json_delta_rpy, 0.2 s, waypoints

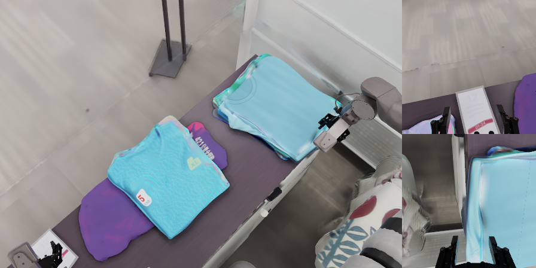R 255 -630 78, 18 -1 -98, 98 -4 18, 48. L 573 231 124, 81 -11 -57, -16 -99 -3, 70. Camera 142 58 1195, 32 -32 -89, -71 -71 0

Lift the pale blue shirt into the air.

{"right": {"position": {"x": 1.7, "y": -2.2, "z": 1.0}, "rotation": {"roll": -0.1, "pitch": -0.1, "yaw": 0.0}, "grip": 0.70}}
